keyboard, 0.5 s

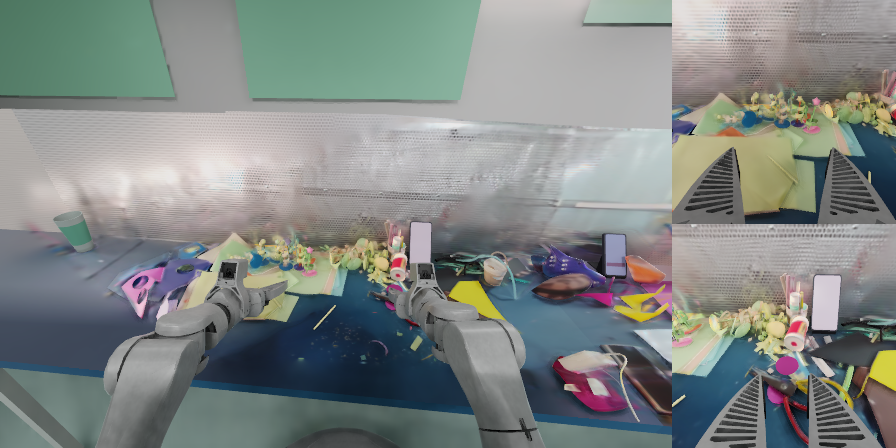R 189 547 564, 0 56 83, 100 0 0, 56. L -199 507 556, 8 47 88, 100 0 -9, 119. Base. Camera 636, 0 50 87, 100 0 0

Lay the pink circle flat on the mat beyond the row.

B 19 -5 0.0
